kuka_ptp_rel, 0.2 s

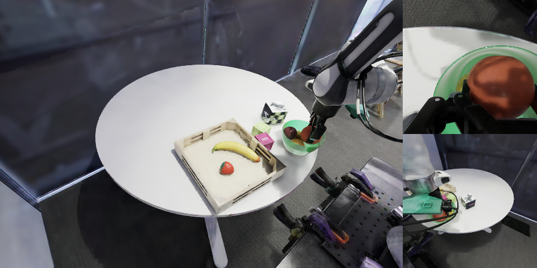R joints -9 16 -11 -151 16 166 -66, 389 -165 78, 0 1 -100, -54 84 1, 68. Camera 217 496 613, 55 -44 -70, -61 -79 2

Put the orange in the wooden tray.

PTP_REL {A1 3.38, A2 -6.31, A3 -1.42, A4 -0.98, A5 -6.85, A6 -5.01, A7 8.88}
GRIP(27.4)
